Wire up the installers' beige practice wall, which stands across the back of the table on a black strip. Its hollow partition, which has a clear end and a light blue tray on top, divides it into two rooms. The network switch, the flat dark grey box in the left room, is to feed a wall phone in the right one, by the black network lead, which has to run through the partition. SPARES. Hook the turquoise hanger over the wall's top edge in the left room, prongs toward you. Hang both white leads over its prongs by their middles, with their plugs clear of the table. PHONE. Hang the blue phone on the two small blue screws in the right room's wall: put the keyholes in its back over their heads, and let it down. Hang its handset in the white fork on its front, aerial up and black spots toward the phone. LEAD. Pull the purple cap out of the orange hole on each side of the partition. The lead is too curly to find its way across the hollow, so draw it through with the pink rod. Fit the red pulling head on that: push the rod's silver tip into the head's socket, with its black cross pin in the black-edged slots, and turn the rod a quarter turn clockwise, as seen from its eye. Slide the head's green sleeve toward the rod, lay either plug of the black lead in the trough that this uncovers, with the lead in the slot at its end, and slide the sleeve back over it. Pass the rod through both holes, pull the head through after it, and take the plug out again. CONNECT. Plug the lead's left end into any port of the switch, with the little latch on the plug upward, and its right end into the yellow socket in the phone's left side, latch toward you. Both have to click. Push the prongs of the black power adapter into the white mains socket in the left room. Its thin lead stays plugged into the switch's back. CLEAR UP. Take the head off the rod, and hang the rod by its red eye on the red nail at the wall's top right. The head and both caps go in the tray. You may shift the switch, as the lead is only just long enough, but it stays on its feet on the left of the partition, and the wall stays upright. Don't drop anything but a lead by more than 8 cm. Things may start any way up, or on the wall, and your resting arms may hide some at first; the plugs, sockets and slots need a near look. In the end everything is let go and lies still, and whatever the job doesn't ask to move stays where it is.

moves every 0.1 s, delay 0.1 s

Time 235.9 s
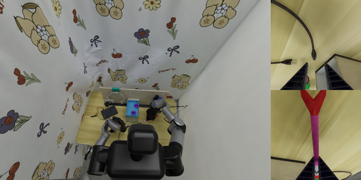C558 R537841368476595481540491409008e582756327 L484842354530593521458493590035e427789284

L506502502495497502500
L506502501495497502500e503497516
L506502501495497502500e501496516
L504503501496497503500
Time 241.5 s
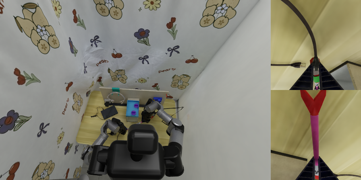C558 R525846365479597487541497409008e579759326 L486846348535593515459501591013e422787283

R487500494499499503493 L508494504
R488499494499499503493 L509494504
R488499494499500503493 L509493505
R488498495499500503493 L509493505
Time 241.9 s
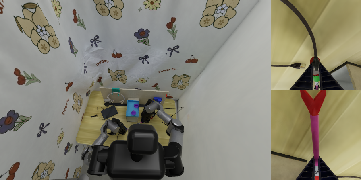C558 R525847365479597488541497409008e579760325 L485846348535593515459501591013e422787283

R488498495499499503493 L509494504
R488498495499499503493 L509494504502500498490
R488498495 L509493505502500498490
R488498494 L509493504502500497490
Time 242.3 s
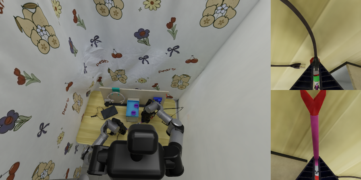C558 R525847365479597488541498409008e579760325 L485846348534593515459501591013e422787283

R488498494 L509494504502500497490
R488498494 L510494504502500497490
R488498495 L510493505502501497490
R488498495 L510493505502501497490
R493498497 L510493505502500497490
R497498499 L509493505502500497490
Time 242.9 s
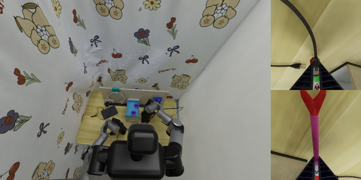C558 R525847365478597488541498409008e579760325 L485846348534593515459501591013e422787282

R501498500 L509493505502500497490
R504498502 L509494504
R506499502 L507495504
R507500503 L505496503
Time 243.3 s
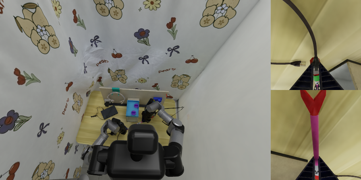C558 R526846366476596487542498409008e580759325 L487845348536592516459501591013e422787283

R505500502 L502498501
R503500501 L500497501
L499496500
L499496500
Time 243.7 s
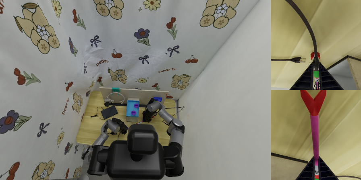C558 R528846367476596487542498409008e580759325 L488843349537591517459500591013e422787283

L498496500
L498495500
L498496500
L498498500
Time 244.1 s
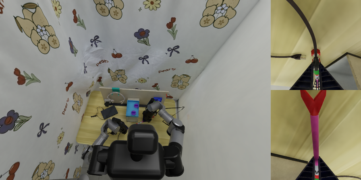C558 R528846367476596487542498409008e580759325 L489841349538591517459500591013e422787283

L497500500
L497501500
L497501500
L497501500
L498501500
hold
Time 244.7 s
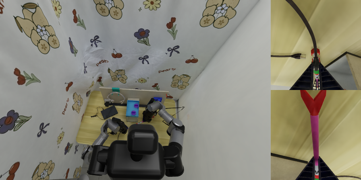C558 R528846367476596487542498409008e580759325 L488841349537591517459500591013e422787284

hold
R495499498501500500493
R490499496503500501493
R488500494503499502493
R490501493503499502493
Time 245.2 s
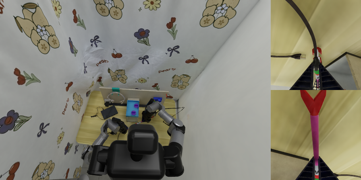C558 R525846366475596489541500409008e581760325 L488841349537591517459500591013e422787284

R490502495503499501493
R491502494503499501493
R494502496
R498502497 L500502500
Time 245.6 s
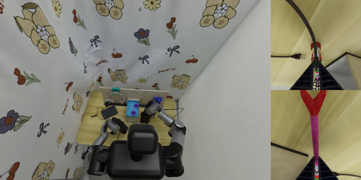C558 R522846364473596493542505409008e583761323 L488841349537591517459500591013e422787284

L501504500499499500490
L501505500
L503505499
L504505500500499500490
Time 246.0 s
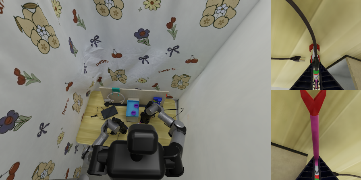C558 R521846364473596493542505410008e584761323 L487843349536592516458501591013e422787283

L504505499
L503502499
L502501499
L502500499
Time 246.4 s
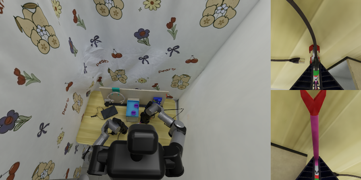C558 R521846364473596493542505410008e584761323 L488844349536592516457501590013e423788283

L502500499
L502500499
L502500499
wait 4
L502504500499499499490
L503507501498499498490
L502506500
L500505501
L501505502
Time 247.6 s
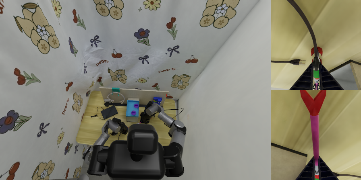C558 R521846364473596493542505410008e584761323 L489846349538591515456503590013e424788283

L500504501
L500503500
L500504501
L500504500
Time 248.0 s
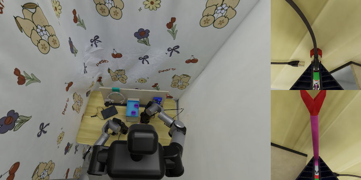C558 R521846364473596493542505410008e584761323 L490848349538591515456503590013e424788283

L500504500
L500505500
L500504500
L500502500
